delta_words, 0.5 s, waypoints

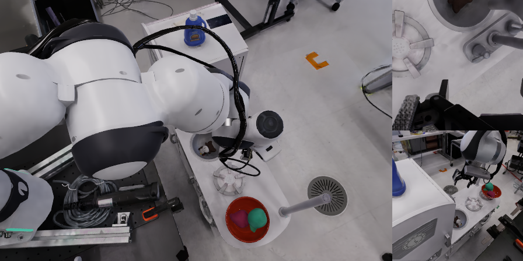R 181 872 359, 1 96 27, 15 -27 95, 87. Camera 1046, 0 91 42, 100 0 0

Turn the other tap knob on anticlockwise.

R left 13 down 22 near 5 tipnear 3 cw 2 open 1
